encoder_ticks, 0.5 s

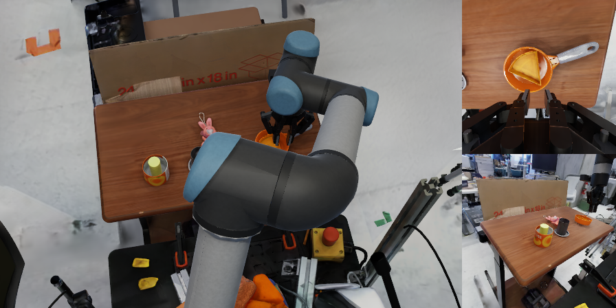R joints -206 -56 88 -107 -90 -23, 601 -143 86, -23 11 -97, -6 -99 -10, 23. Camera -124 81 1364, 48 -6 -88, -13 -99 0
-295,1416,3048,828,1023,1784,23

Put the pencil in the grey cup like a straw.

-298,1418,3039,858,1014,1801,23
